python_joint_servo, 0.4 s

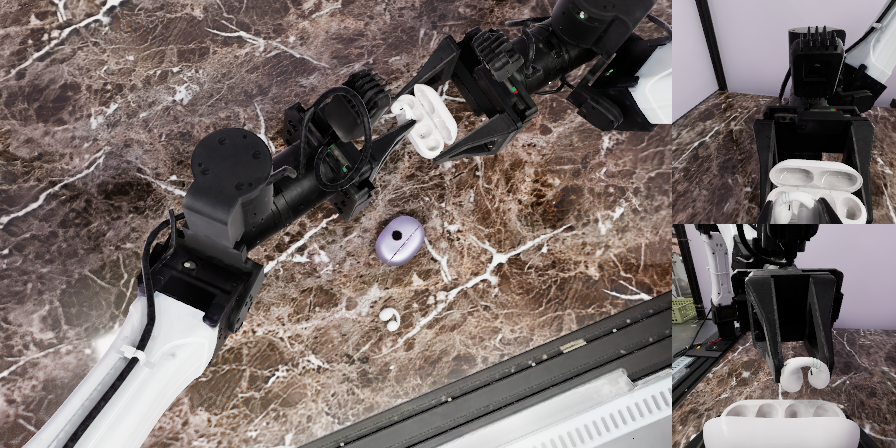R joints 32 112 52 59 -72 1, 299 -60 180, -16 99 0, 99 16 -2, 68. L joints -45 103 62 29 30 5, 306 -28 212, 25 -95 -18, -97 -26 2, 26. Camera 135 98 757, 18 -7 -98, -37 -93 0
right.servo_j([0.564, 1.950, 0.915, 1.022, -1.256, 0.010])
right.gripper.move(0.068)
left.servo_j([-0.788, 1.794, 1.076, 0.511, 0.516, 0.091])
left.gripper.move(0.026)

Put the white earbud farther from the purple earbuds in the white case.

right.gripper.move(0.027)
left.servo_j([-0.808, 1.837, 1.122, 0.508, 0.484, 0.106])
left.gripper.move(0.022)
